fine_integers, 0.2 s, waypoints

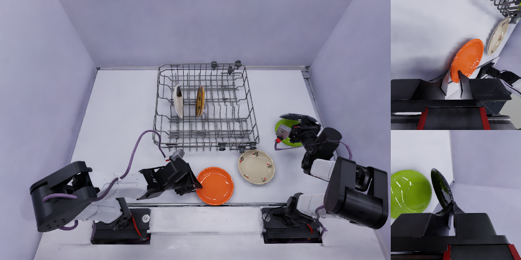R 354 -398 133, 96 11 -25, 26 -4 97, 5. L 115 34 21, 32 -57 -76, 15 -75 64, 25. Camera -117 47 858, 50 -1 -86, -1 -100 1
35356,-39817,13284,13893,14546,11913,500,11503,3400,2148,24318,3341,3291,2534

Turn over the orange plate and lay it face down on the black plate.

34986,-39644,12719,14003,14614,11893,0,11524,2971,2452,24357,3112,3172,2586
